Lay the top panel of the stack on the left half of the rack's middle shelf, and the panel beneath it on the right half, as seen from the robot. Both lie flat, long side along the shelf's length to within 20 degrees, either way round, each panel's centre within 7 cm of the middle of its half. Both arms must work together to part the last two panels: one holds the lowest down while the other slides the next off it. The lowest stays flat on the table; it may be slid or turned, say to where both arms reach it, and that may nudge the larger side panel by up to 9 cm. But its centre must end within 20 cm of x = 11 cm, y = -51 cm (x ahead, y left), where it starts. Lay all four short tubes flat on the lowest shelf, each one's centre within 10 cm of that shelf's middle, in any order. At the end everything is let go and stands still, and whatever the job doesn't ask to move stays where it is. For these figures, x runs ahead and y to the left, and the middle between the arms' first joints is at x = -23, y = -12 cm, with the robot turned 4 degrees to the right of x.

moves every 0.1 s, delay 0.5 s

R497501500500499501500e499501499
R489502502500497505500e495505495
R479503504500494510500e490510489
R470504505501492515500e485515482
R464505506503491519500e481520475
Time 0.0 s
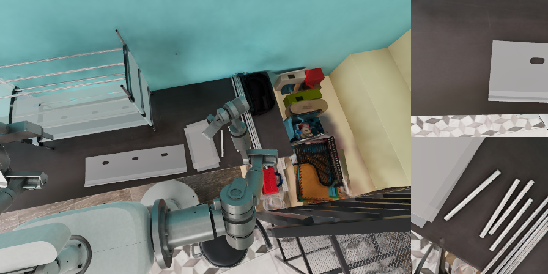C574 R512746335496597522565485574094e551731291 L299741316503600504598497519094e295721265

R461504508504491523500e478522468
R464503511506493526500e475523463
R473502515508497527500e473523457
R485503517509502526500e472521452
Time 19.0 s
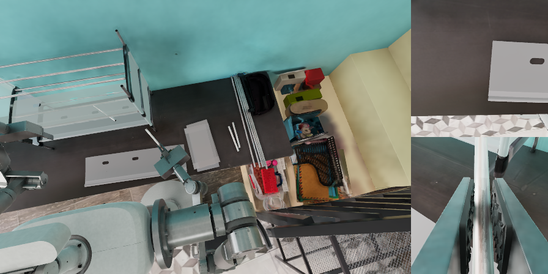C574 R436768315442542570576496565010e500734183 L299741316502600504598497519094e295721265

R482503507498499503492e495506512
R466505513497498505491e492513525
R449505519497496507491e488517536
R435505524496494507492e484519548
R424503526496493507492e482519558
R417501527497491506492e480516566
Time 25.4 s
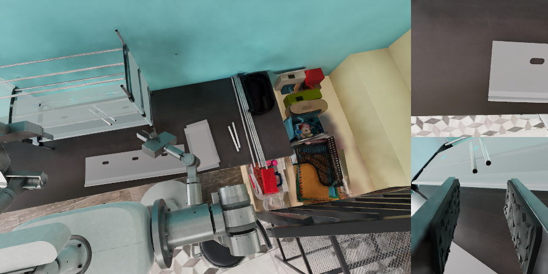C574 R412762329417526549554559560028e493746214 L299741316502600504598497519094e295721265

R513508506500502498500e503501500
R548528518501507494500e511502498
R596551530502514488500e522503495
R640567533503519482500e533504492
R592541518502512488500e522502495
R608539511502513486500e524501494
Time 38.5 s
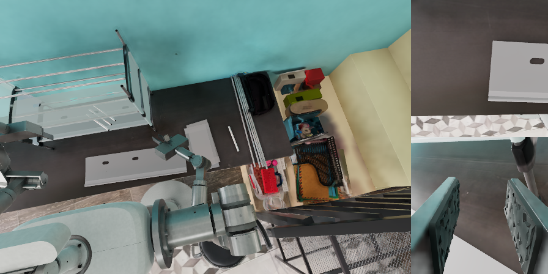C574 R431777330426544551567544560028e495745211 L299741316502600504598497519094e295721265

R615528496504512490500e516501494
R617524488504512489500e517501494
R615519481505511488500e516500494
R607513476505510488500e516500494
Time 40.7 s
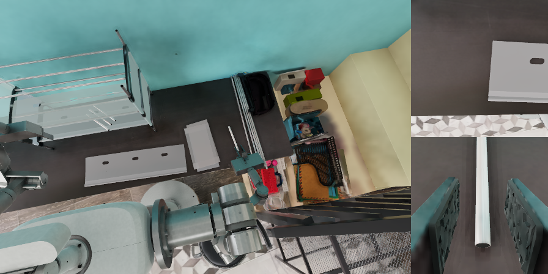C574 R548806321474553581595500530028e511746207 L299741316502600504598497519094e295721265

R500504501
R500502500500500500472
R500500500500500500472
R500500500500500500490
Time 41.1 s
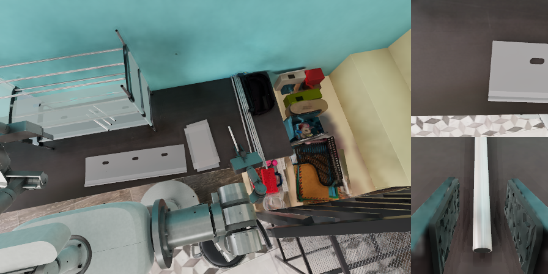C574 R548811323475553581595500530028e512747209 L299741316502600504598497519094e295721265

R500500500500500500491
R500500500500500500491
R500500500500500500491
R500494500
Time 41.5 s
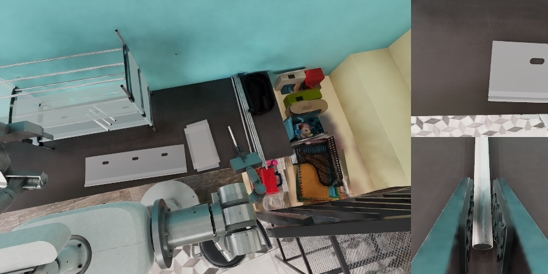C574 R548812323475553581595500530010e512747209 L299741316502600504598497519094e295721265

R500488500
R500486500
R499486500
R500486500
R500487500e506498492
R499493500e505499494
R500499499
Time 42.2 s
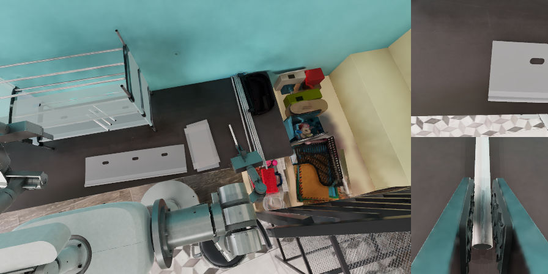C574 R549808325475552581596499529010e512747209 L299741316502600504598497519094e295721265

hold
hold
R486498503499497501492e499500501
R447493509497490504492e492500502
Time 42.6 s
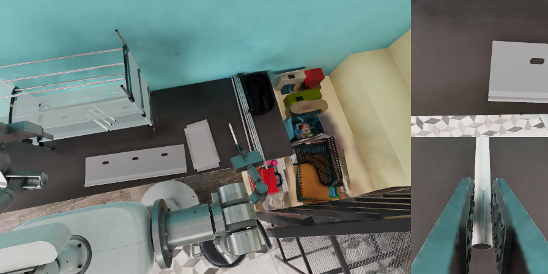C574 R548803324475553581595500530010e513746207 L299741316502600504598497519094e295721265

R401485512495483508492e483500503
R367475508494477509492e476499504
R352467497492474508492e473498505
R354459485491474506492e472497505
R370455474492477504492e473497504
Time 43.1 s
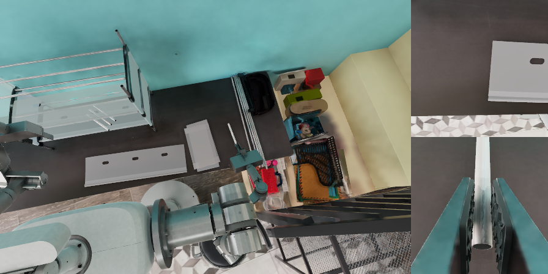C574 R543802325471554579594501533010e512746206 L299741316502600504598497519094e295721265

R394458470494482501492e476496502
R424466473496486500492e482497501
R456478482498492500492e489498502
R484491493e496499500
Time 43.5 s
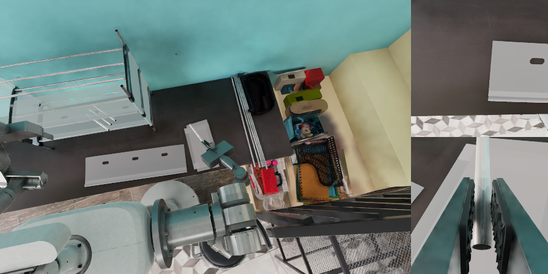C574 R488791325441556558577518561010e503745207 L299741316502600504598497519094e295721265

R497498498
hold
hold
hold
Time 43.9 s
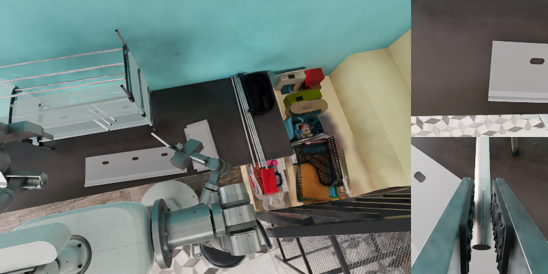C574 R448776314428558538560525575010e494744208 L299741316502600504598497519094e295721265

R495500503e499501503
R481499509499500502492e496502510
R461496517498500504492e492503518
R442493524497499506492e489504527
R425490526497499506492e486503534
R412487525498498505492e484502539
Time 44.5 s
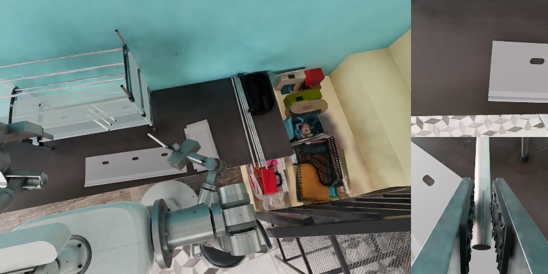C574 R446774313428558537560526576010e493744209 L299741316502600504598497519094e295721265

R403486521498497504492e482500544
R400487517499497501491e481497549
R401490512502497499491e481494551
R407494508505497497491e481491551
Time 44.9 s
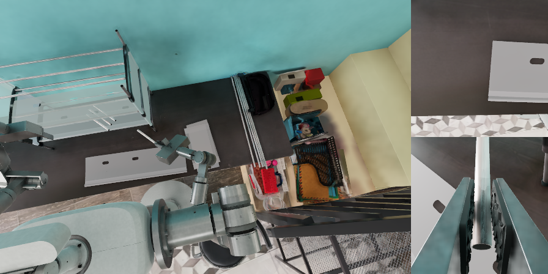C574 R427773320424555534558533575010e490745218 L299741316502600504598497519094e295721265

R417500506507497495491e482488552
R430504508510498493491e483485552
R445508513512500493491e485483549
R458510519513500493491e486481544
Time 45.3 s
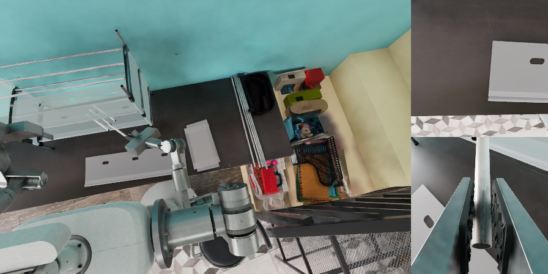C574 R386768328421553530554538575010e482744236 L299741316502600504598497519094e295721265

R470510524514500494492e487480540
R480507527514501495492e490482534
R488505526512501496492e492484528
R493502522509500497492e494487520
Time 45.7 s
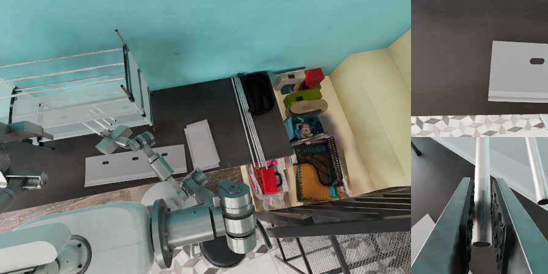C574 R353769330424556534554526580010e475740256 L299741316502600504598497519094e295721265

R496501514505500498492e496492512
R498500505e498497504
hold
hold
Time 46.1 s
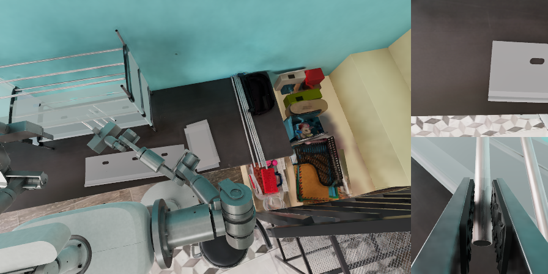C574 R342774340429554545557507582010e471733271 L299741316502600504598497519094e295721265

hold
hold
R500504500
R500508500
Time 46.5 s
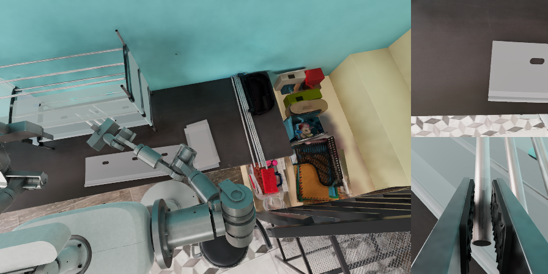C574 R340774344430553548557501582010e469729276 L299741316502600504598497519094e295721265

R500508500
R500507500
R500505500e503499506
R500504500e503499507
R500502501501499500514
R500501500500500500511
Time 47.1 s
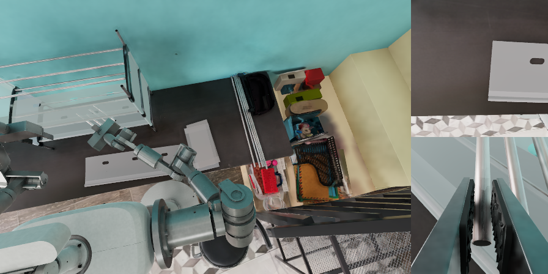C574 R340776345430553549557500582010e469729276 L299741316502600504598497519094e295721265

hold
hold
hold
hold
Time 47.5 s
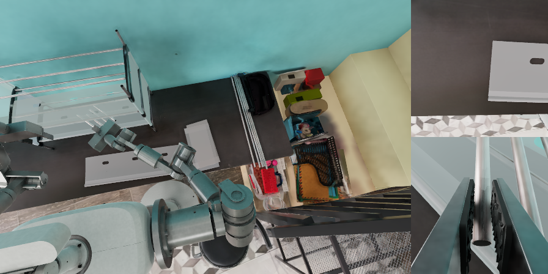C574 R340778344430553548557500582013e469729277 L299741316502600504598497519094e295721265

R502494498
R504489497
R504491498
R506493497500500500507
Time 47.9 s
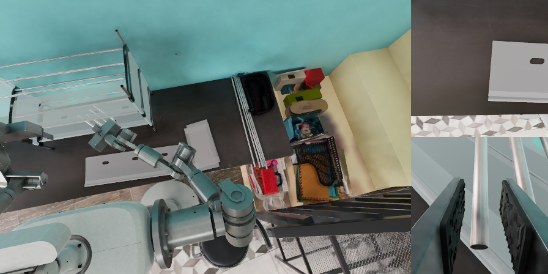C574 R340778344430553548557500582021e470729278 L299741316502600504598497519094e295721265

R507491496500500500507
R505495497e508502505
R502499499e505500506
hold
hold
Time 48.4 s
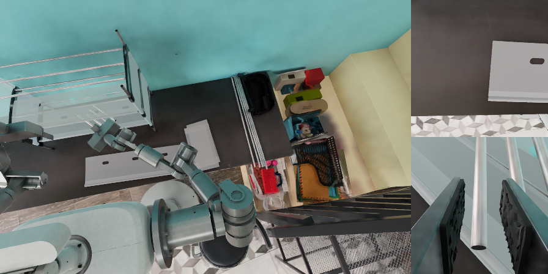C574 R341774344430552548557500582023e471730278 L299741316502600504598497519094e295721265

hold
hold
R501501497500500502500e503504496
R504501490499501506500e510513486
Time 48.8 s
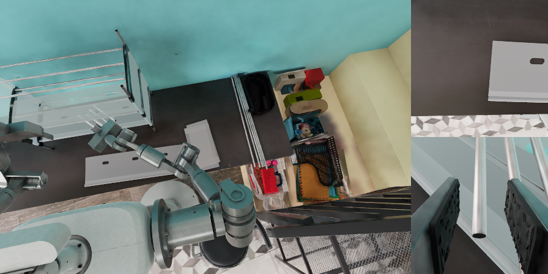C574 R343773342430553548557500582028e474731278 L299741316502600504598497519094e295721265

R512501483497503511500e518524471
R523501479496506515500e527532455
R537500479496509516500e534534441
R552499482497511516500e539532431
R567499486499513515500e543526425
R577499487501515512500e544518423
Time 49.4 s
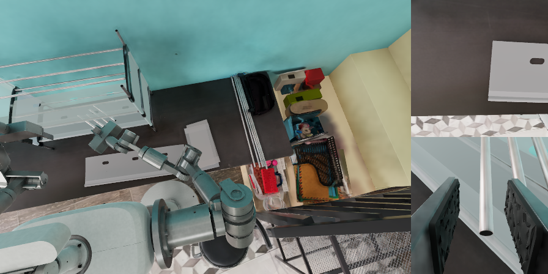C574 R344772340427549548557504582028e477735274 L299741316502600504598497519094e295721265

R580499488503515509500e541509426
R573498488503512506500e535502435
R560498490503509503500e527498450
R537499493502506502500e517497470
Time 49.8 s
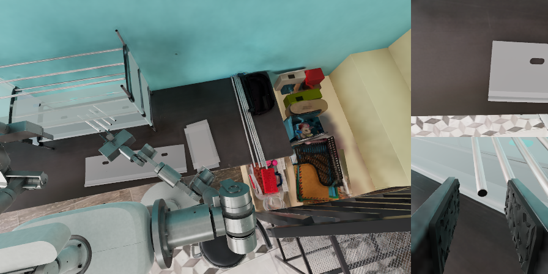C574 R361770332424533557564522573028e491747250 L299741316502600504598497519094e295721265

R515500497e507499489
R503501500
hold
hold
